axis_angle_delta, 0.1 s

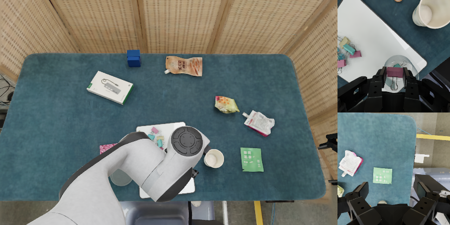R 299 -485 302, 0 0 -100, -100 -8 0, 85. L 302 -82 128, -4 -3 -100, -66 -75 5, 29. Camera 218 -25 869, 36 -1 -93, 3 -100 2

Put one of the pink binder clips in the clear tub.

right position: 0.0 0.0 0.0
left position: -3.9 1.1 -0.1; rotation: 0.60 -0.69 0.41 3.5; gripper: 0.0
